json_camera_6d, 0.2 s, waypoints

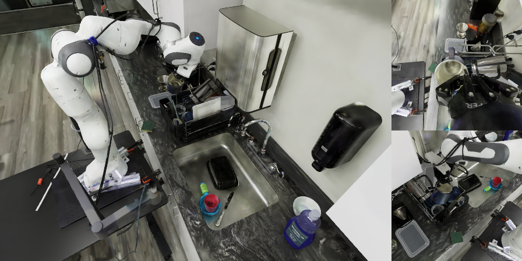R -72 -284 1238, -23 28 93, 90 -31 31, 6. Camera 1172, 0 -70 -71
{"arm": {"position": [-0.072, -0.284, 1.238], "rotation": [-0.379, -0.908, 0.178, 0.896, -0.312, 0.314], "gripper": 0.006}}

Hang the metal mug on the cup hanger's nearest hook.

{"arm": {"position": [-0.050, -0.292, 1.250], "rotation": [-0.388, -0.903, 0.182, 0.893, -0.319, 0.317], "gripper": 0.001}}
